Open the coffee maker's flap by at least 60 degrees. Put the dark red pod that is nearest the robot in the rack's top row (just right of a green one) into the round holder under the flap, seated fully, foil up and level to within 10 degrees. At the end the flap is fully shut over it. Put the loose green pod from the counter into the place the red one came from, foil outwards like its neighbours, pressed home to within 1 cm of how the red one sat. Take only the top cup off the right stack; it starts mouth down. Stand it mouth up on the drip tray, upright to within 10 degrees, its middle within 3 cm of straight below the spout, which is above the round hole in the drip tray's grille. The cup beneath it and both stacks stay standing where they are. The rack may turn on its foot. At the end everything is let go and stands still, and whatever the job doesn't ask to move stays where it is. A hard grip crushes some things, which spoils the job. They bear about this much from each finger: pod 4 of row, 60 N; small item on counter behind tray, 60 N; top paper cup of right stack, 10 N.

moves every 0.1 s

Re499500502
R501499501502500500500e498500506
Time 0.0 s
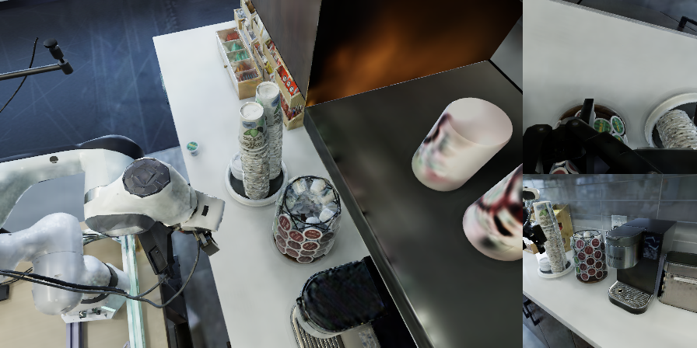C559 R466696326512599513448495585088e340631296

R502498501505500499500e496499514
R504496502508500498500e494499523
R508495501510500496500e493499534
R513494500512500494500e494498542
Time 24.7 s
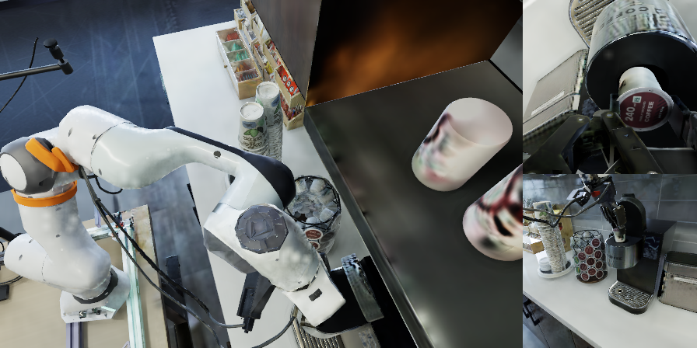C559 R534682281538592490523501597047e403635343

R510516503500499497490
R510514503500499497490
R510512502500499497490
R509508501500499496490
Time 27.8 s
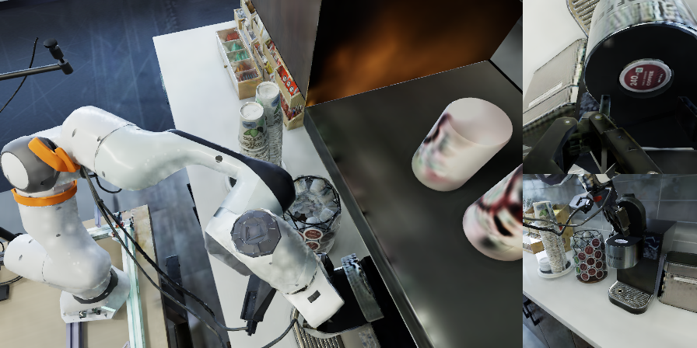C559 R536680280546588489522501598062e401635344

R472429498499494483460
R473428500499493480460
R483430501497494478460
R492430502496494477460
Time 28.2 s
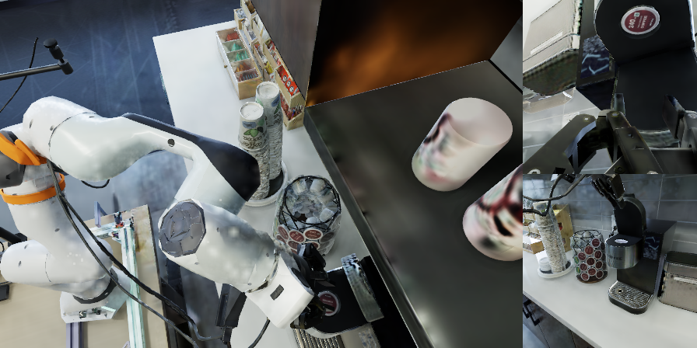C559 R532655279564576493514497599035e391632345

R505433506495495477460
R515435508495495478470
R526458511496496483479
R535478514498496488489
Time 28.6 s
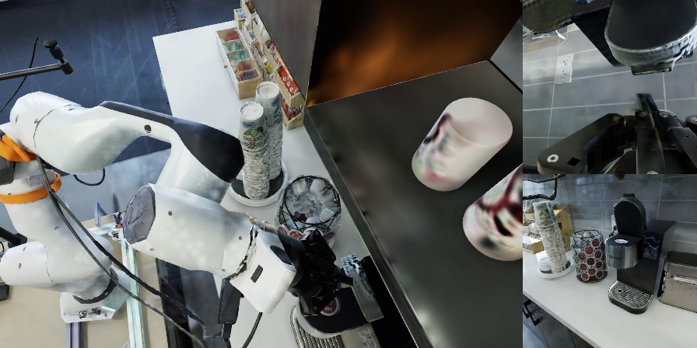C559 R537637281580560492509500600001e388632345

R536494513500497493500
R539509511501498496500
R540517508
R538520507
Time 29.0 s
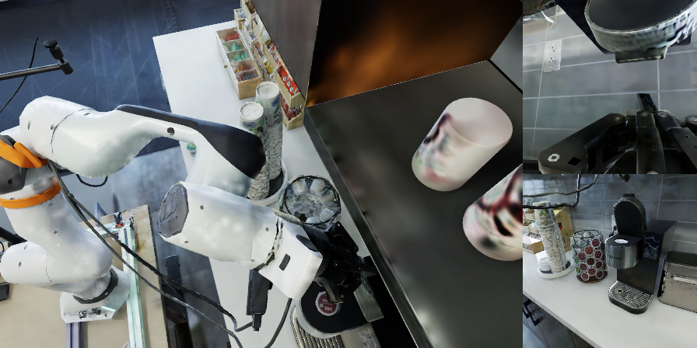C559 R548640286583556493507501600000e392631342

R537524507
R535526508
R528521506
R517516503
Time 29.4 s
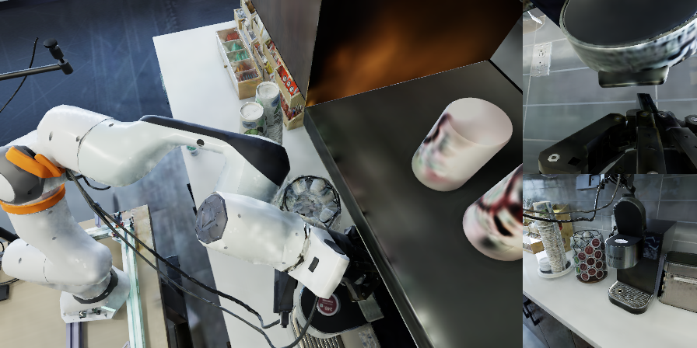C559 R558649288583555494506500600000e398631338

R507511500e506501498
R495509497500501502500e498500502
R486510495500500503500
R476514493500500506500
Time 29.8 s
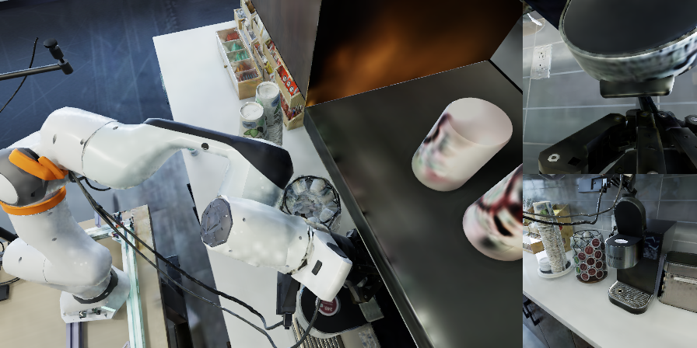C559 R558650287583556494507500600000e398631338

R466518492501500509500
R458523492501500512500
R453527491500500514500
R461525493499501512500
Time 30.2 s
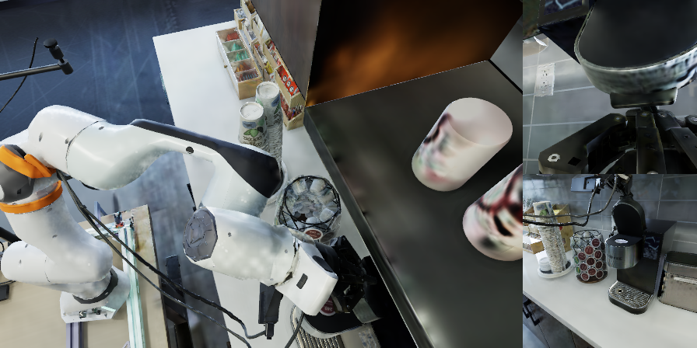C559 R549653285578562497506497600000e394630339

R459530492498501512500
R457535491497501512500
R455540490497501511500
R455543490497501509500
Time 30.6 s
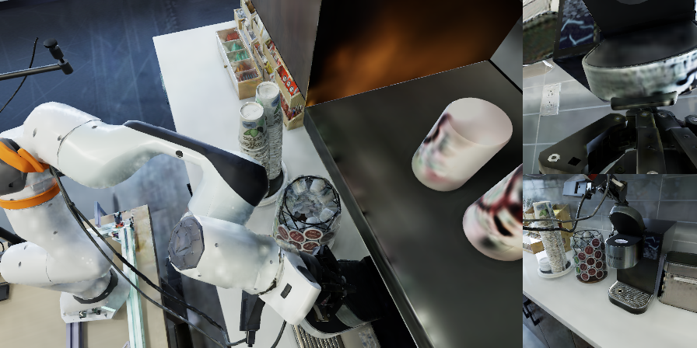C559 R541660282574567497506498600000e391631342

R458545491498501506500
R462544493499501505500
R469536496499501503500
R475532497
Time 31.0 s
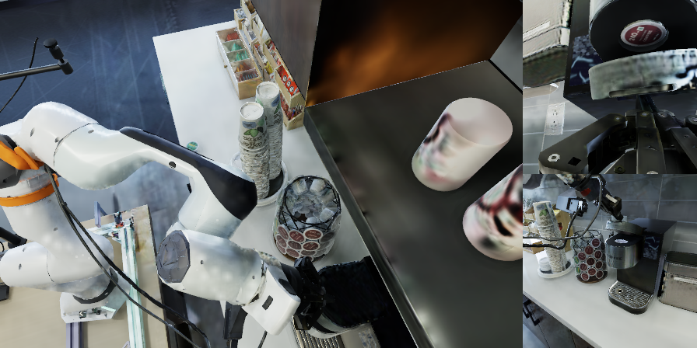C559 R533670280571570497506499600000e387631345

R479528498
R481527498
R482524499
R484520499
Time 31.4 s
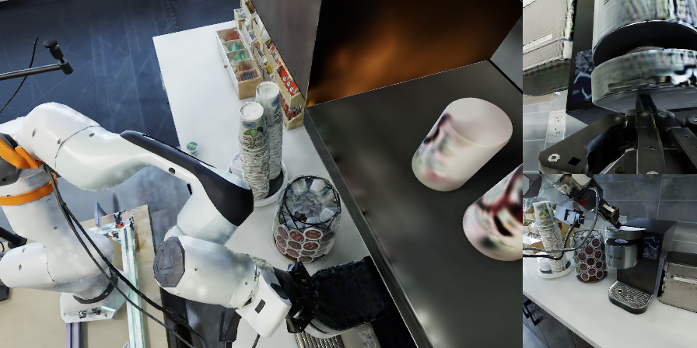C559 R531675279571570496506499600000e386632346

R486518500
R487517500
R488517500
R489518500
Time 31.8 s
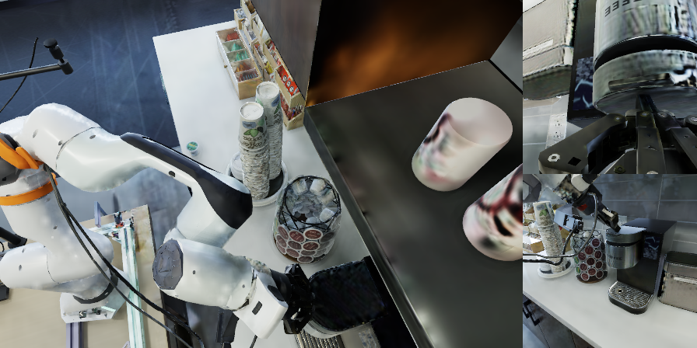C559 R530678279571570496506499600000e385632347

R489517500
R490515501
R491512501
R492510501
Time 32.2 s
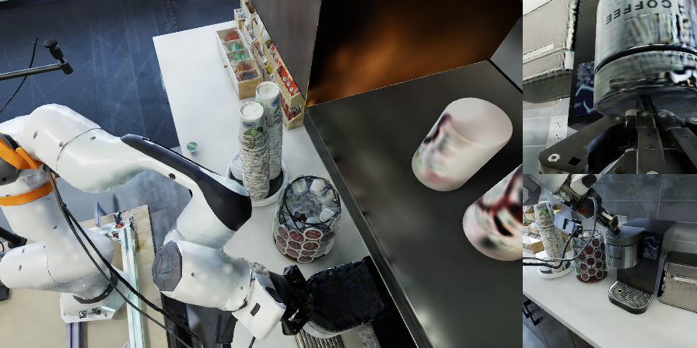C559 R529680279571570496507499600000e385632347

R492509501
R492509501
R493508501
R494506501
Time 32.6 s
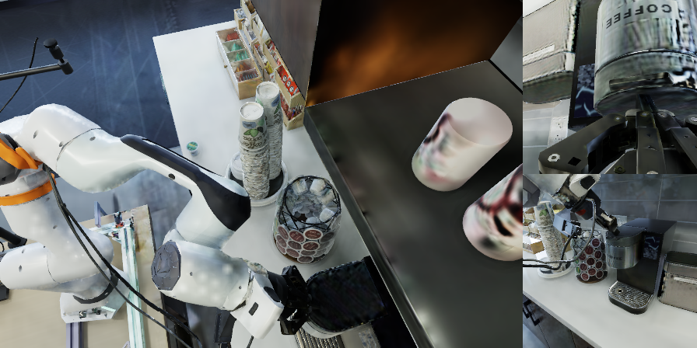C559 R529681279571570495507500600000e385632347

R495506501
R496506501
R497506501
R498506501
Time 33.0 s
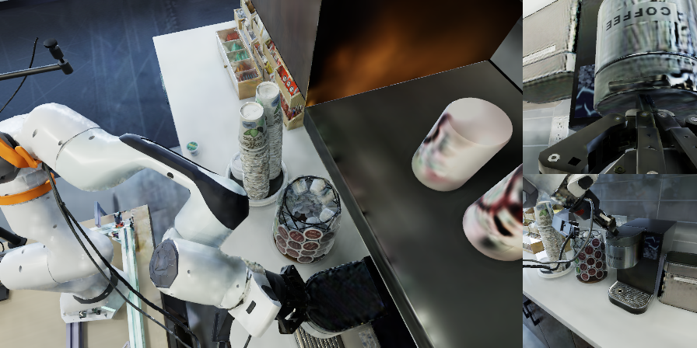C559 R528681279571570494507500600000e384632348

R498506500
R498506500
R498506500
R498506500
R498506500
R498506500
R498506500
R498506500
R484490503500499503514
R469475505500498504508
R458475512499497505526
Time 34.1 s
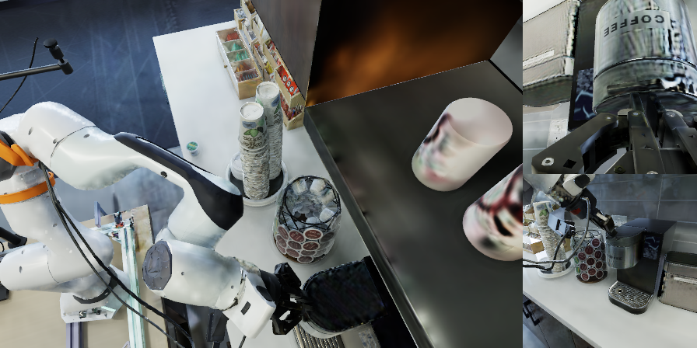C559 R524679280570571497506499600011e381633350

R453478517498496506517
R452486522496496506518
R462491518496497506509
R462494517496498506521
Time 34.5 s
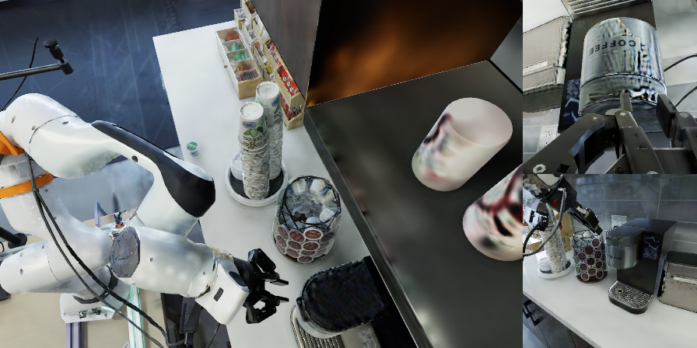C559 R511677286567574499501500600030e372637357

R460495517496497506521
R456495518496497507518
R463493515497498505509
R463493518496497505518
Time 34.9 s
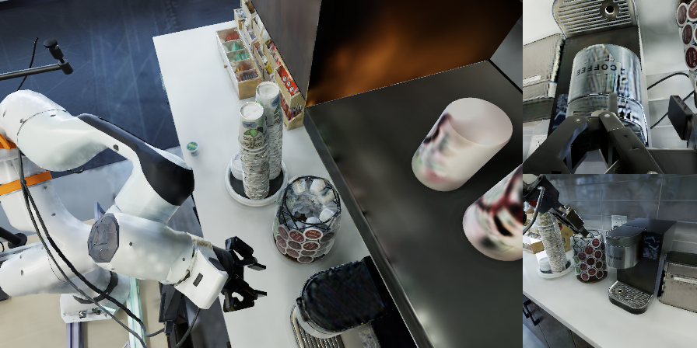C559 R500677291563578501497501600051e365642363

R462495520496497506518
R459497523496497507515
R466496519496498506506
R467498522496498506510
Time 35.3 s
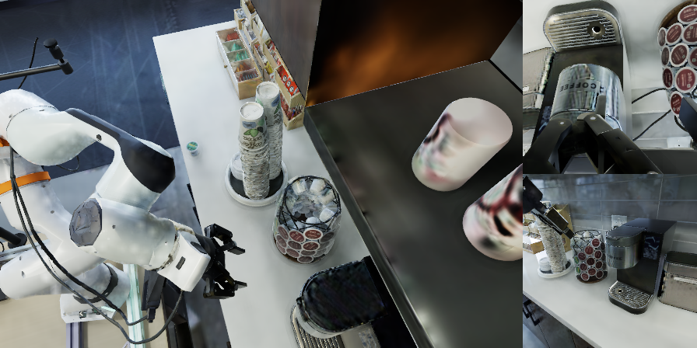C559 R490678298559581503492503600068e357648367

R468500526497498507510
R466502531497498508510
R473499525497499506500
R475501528497500506500
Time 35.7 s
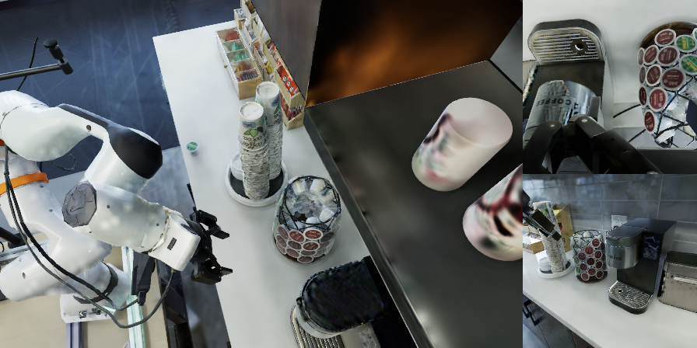C559 R482681307554584505486504599078e350654370

R477503531496500506500
R477506536496499507500
R482504530496500506500
R483506531496500507500
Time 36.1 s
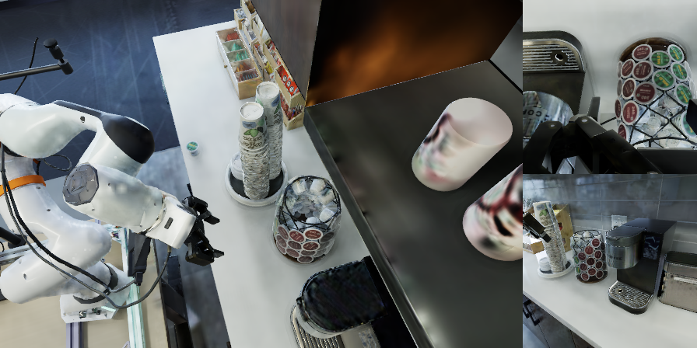C559 R476684317550586506481504598078e343660371

R483508533496501507500
R483510537496500508500
R486507530495501507500
R485507531495501507500
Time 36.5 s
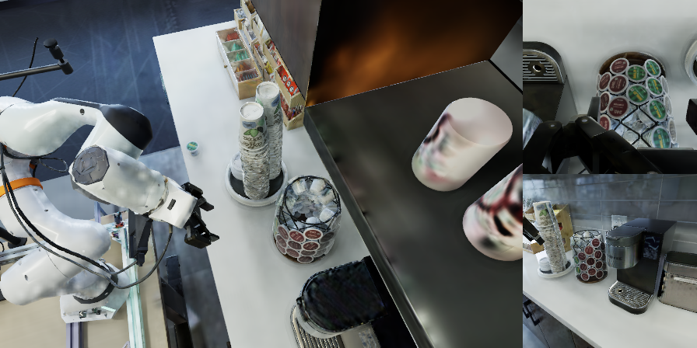C559 R472688328545589507477504597078e338664372

R485507533495500507500
R483509537495500507500
R487506531495501506500
R486506532495501506500
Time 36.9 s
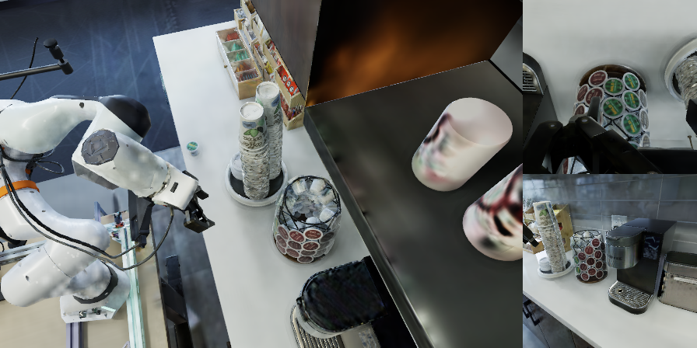C559 R467692338539592508473504596078e333668371

R486507535495500506500
R485509539495500507500
R488505534496500505500
R489504537496500505500
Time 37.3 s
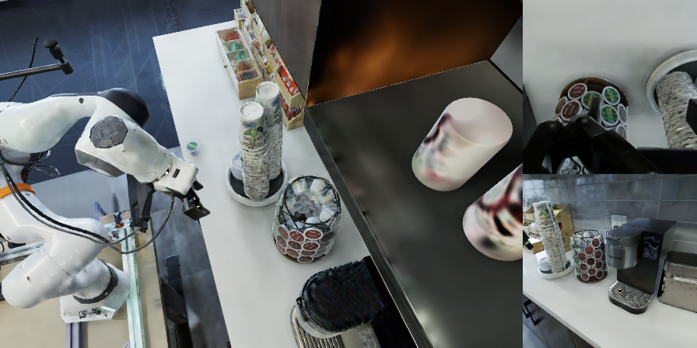C559 R462697348534594507469504595078e329671370

R488504540496500506500
R488506546496499506500
R491503540497500505500
R491504541497500505500
